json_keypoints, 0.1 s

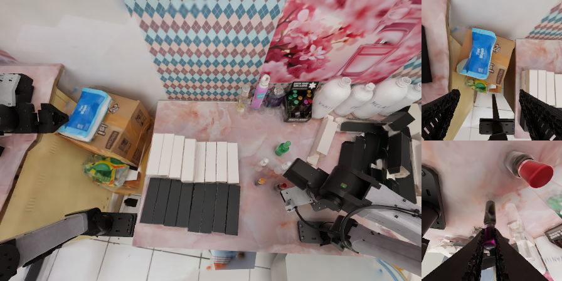R 138 -320 100, 16 -30 -94, 93 37 4, 16. L 274 445 314, 49 1 -87, 1 -100 0, 94. Camera 67 -3 705, 36 3 -93, 3 -100 -2
{"right": {"points": [118.6, -283.9, 212.4, 121.2, -327.1, 99.1, 154.7, -313.7, 100.5]}, "left": {"points": [215.2, 444.2, 418.7, 274.5, 388.0, 313.9, 273.1, 502.0, 314.0]}}

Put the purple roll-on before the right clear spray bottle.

{"right": {"points": [119.3, -281.4, 195.7, 124.4, -323.2, 82.9, 143.0, -316.0, 82.8]}, "left": {"points": [215.1, 444.4, 418.7, 274.4, 387.9, 314.0, 273.2, 501.9, 313.9]}}
